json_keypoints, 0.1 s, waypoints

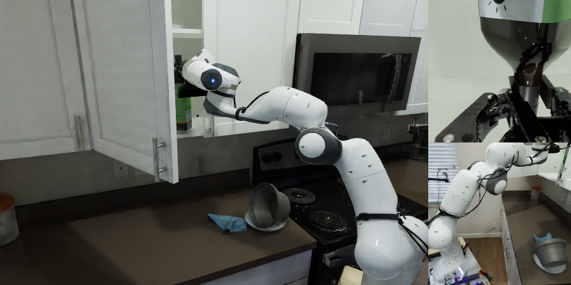R 863 -117 759, 87 -48 10, 48 87 -2, 30. Camera 26 777 794, 56 -77 -30, -81 -59 0
{"arm": {"points": [758.1, -59.0, 746.3, 850.5, -138.5, 759.4, 874.8, -94.8, 758.3]}}

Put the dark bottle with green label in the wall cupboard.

{"arm": {"points": [765.2, -60.3, 734.6, 866.5, -124.3, 747.3, 875.7, -106.6, 747.4]}}
